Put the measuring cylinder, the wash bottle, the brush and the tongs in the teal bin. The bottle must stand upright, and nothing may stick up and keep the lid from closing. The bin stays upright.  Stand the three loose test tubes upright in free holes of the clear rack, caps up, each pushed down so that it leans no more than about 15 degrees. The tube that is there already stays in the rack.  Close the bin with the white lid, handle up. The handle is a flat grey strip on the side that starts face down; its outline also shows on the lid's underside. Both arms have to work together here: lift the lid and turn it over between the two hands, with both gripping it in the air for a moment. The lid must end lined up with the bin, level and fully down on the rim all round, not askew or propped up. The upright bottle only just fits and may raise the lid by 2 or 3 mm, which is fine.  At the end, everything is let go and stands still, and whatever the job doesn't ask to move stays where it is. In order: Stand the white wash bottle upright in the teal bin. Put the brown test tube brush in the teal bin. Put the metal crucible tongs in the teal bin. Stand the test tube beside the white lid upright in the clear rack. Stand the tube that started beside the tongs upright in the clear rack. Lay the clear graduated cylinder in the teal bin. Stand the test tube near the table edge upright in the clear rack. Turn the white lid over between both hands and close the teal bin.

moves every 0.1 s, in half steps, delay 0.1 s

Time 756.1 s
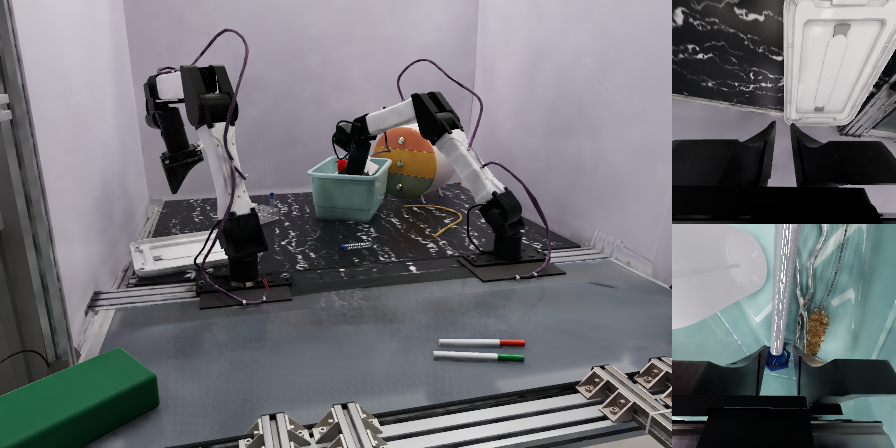C518 R504599620481593531581532451042 L398573560519598506541498409023

R501510492
R501510492
R501510494
R501510494
R501510494
R501510492
R501510494
R501510494
R503510495
R503510495
R503510495
R503510493
R503510495
R503510495
R503510495
R503510495
R503510495
R503510495
R503510495
R503510495
R503508495
R503508495
R501508494
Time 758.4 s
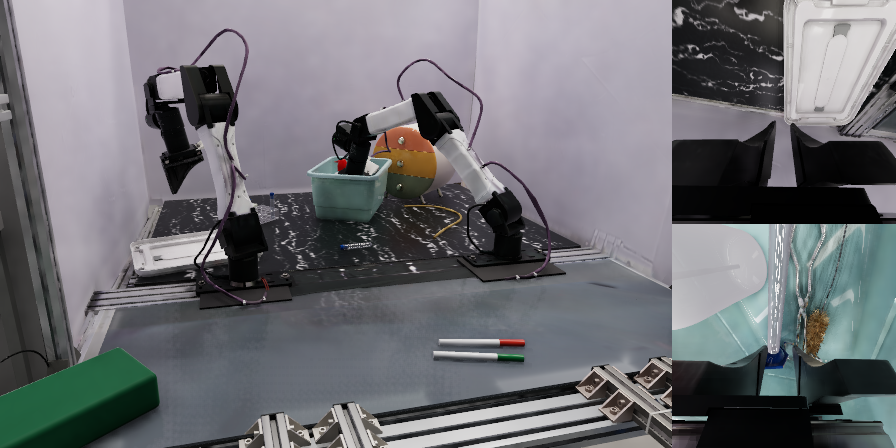C518 R504599620482593531581532451042 L398573560519598506541498409023

R501508494
R501508494
R501508494
R501508494
R505476491504498501500
R506442489507498505500
R512396484514498512500
R514342482519498519500
R510350486519498519500
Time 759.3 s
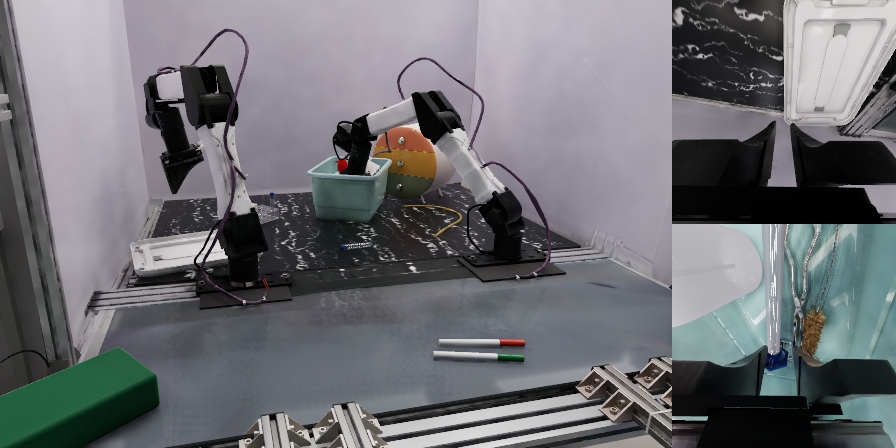C518 R506593618481592533580534452042 L398573560519598506541498409023

R507326491524498523500
R510330488524498523500
R521330475521496519500
R519362477516496516500
R524350472519494518500
